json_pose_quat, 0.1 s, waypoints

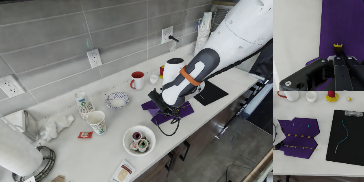R 508 123 18, -1 0 -100, 100 -6 -1, 1. Camera 159 500 631, 67 -35 -65, -51 -86 -6
{"arm": {"position": [0.508, 0.123, 0.018], "rotation": [0.004, -0.727, -0.687, 0.003], "gripper": 0.001}}

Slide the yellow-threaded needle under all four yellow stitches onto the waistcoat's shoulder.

{"arm": {"position": [0.511, 0.119, 0.018], "rotation": [0.002, -0.724, -0.689, 0.001], "gripper": 0.000}}
